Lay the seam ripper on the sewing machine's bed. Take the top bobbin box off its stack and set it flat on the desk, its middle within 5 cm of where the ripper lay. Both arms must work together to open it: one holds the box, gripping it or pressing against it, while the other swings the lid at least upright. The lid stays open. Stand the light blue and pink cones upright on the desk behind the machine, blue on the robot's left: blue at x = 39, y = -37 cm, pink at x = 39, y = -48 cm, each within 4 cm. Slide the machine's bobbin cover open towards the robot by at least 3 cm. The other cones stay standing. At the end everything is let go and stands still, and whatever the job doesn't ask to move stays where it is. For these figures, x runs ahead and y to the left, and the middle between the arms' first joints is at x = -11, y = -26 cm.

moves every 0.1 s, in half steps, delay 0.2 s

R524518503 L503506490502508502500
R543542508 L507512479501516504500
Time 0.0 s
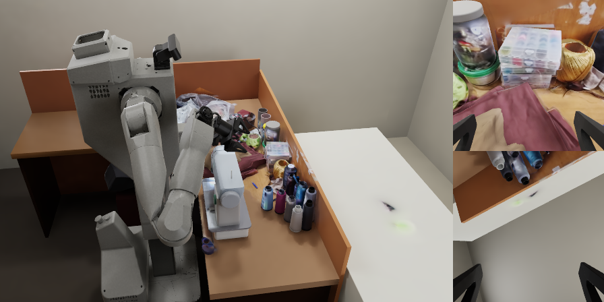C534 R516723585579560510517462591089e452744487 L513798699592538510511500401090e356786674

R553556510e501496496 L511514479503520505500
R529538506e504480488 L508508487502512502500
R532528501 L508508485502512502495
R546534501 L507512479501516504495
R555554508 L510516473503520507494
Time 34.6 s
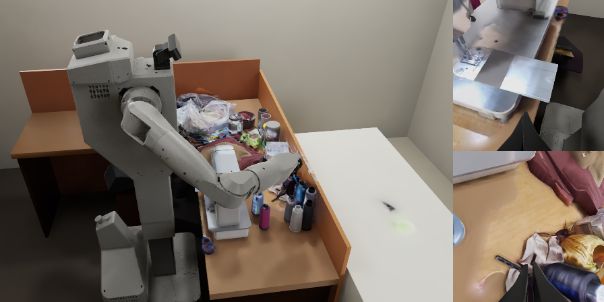C534 R546797626468577555529453583000e495730514 L458811650538547420410500457000e345753743

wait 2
L512490526495488509507
L523482550491476519507
L525482562491472523510
L520482555488472525507
L523484552486472524509e484490496
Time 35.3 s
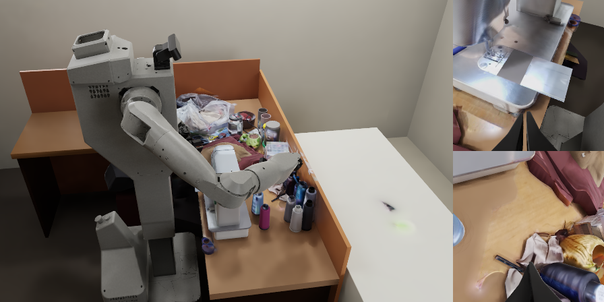C534 R546797626468577555528453583000e495730514 L462807657543546422415491448005e343752743

L525486548486472524506e487498490
L534488547489472523510
L540488542489470523507
L546490533487470522511
L553490528487472522508
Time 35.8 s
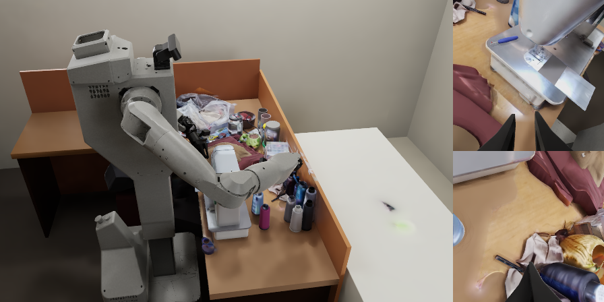C534 R546797626468577555528453583000e495730514 L470803671553548430436468430019e340752739

L563488527487470520512
L569488524489470521509
L568492518487470520513
L570490516487470520509
L570490518487470520513e553560453
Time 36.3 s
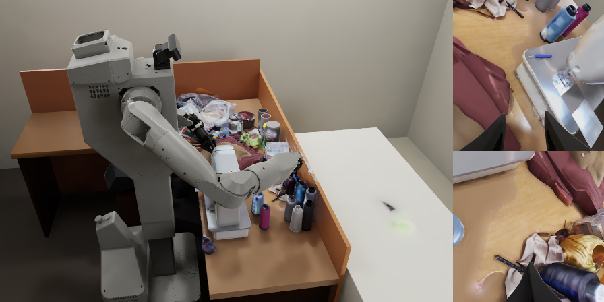C534 R546797626468577555528453583000e495730514 L483801678559553439464449422038e343764728

L572488516485470520509e562556460
L570490520487474518513
L572490518487472518509
L571490510485470520513
L571488510485472520509e580540477
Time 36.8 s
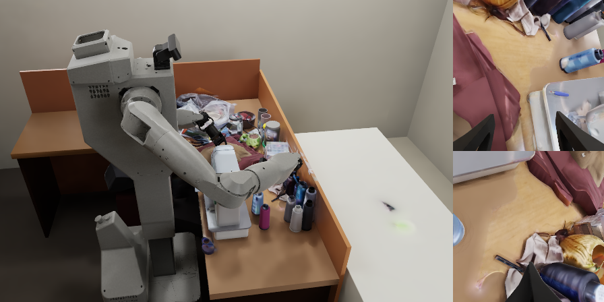C534 R546797626468577555528453583000e495730514 L498801684563559449498436423058e356779714

L570486516487474518513e581532485
L572490520489472519509
L572490518488468516510
L571490510484466512506e568516502
L567496512486466510507e557504526
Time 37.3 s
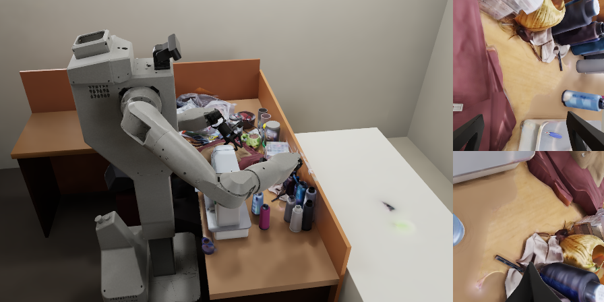C534 R546797626468577555528453583000e495730514 L515800689562567460534431436078e375789705

L559504527494468513505
L559506539494464511505
L561502515489464505500e552508491
L556508506489464505500e542500518
L550512519495466505500
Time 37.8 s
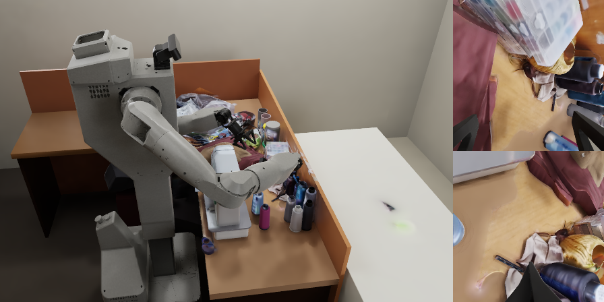C534 R546797626468577555528453583000e495730514 L530801693567569474558429459087e389792703

L552510534497462504500
L553508526495462503500e545496525
L551512513493464503500e546494529
L549510525498464502500
L548508531498464502500
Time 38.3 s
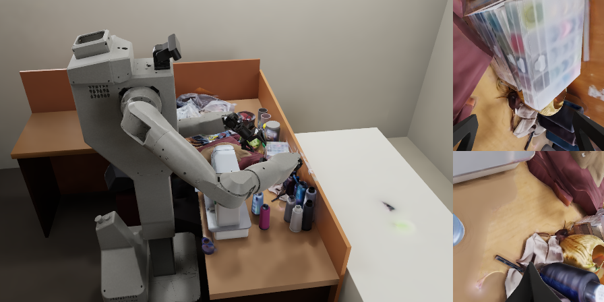C534 R546797626468577555528453583000e495730514 L541806696569572492570430486087e398792706

L542506514496472501500e546492521
L534504505498480502500e539490524
L520500515502488500500
L518498519500488500500
L517502510498488500500e520494515
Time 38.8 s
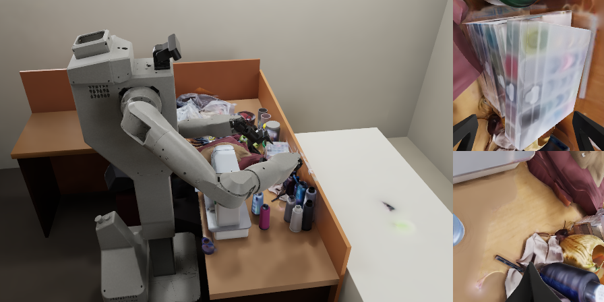C534 R546797626468577555528453583000e495730514 L550808701568573507573431504087e407791709

L519504509498488500500e523492520
L519500507500490500500
L519500511500490500500
L519500509500490500500e524492516
L514500502500492500500e521488525
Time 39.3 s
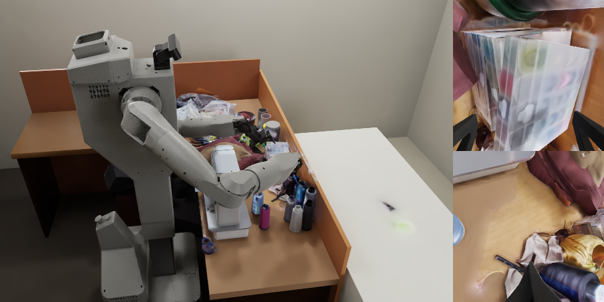C534 R546797626468577555528453583000e495730514 L552809703567573512572432512087e411790711

L510496501
L506494511
L505496509
L504498503
L504498503
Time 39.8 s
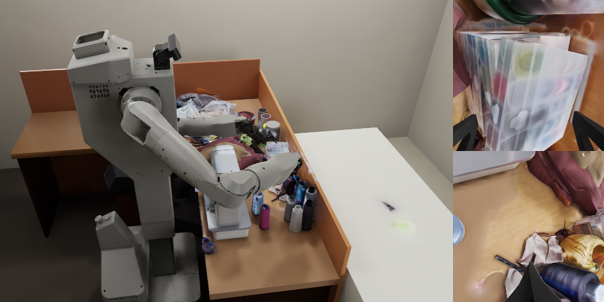C534 R546797626468577555528453583000e495730514 L554810703566574514572433516087e413788714

hold
hold
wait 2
L498512500
L498524500
L494534499
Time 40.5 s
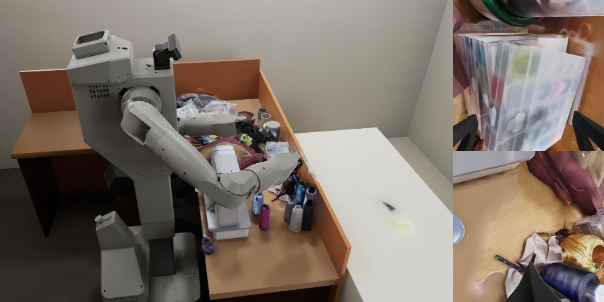C534 R546797626468577555528453583000e495730514 L555809704566573515572432515087e414788714

L492538497e495492523
L490540497e495488532
L492538503
L498516514
L495512505
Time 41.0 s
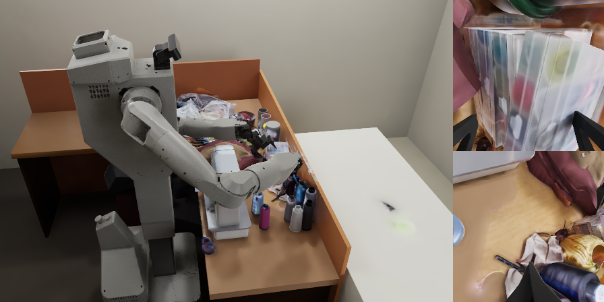C534 R546797626468577555528453583000e495730514 L555817703567572515571431514087e412787717

L484510500
L474510496
L466510495e481488534
L464512495e480484542
L467510501
